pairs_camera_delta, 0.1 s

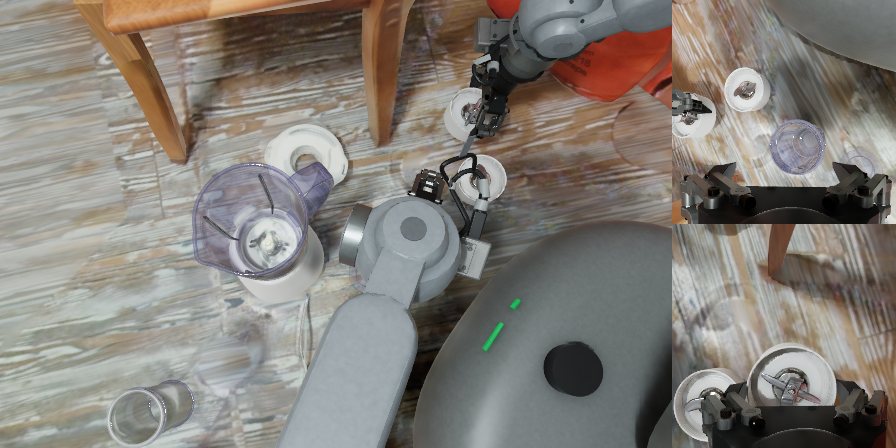R 228 -185 985, -15 24 96, 7 -97 25, 85. L 117 -7 815, 18 -11 98, -26 95 16, 96. Camera 1007, 0 -19 -98

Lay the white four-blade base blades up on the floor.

R: position x=+10 y=-11 z=+44 rotation rx=+2.7 ry=+8.2 rz=-1.2 grip=-41 | L: position x=+2 y=-4 z=+18 rotation rx=-9.3 ry=-5.8 rz=-3.0 grip=+1
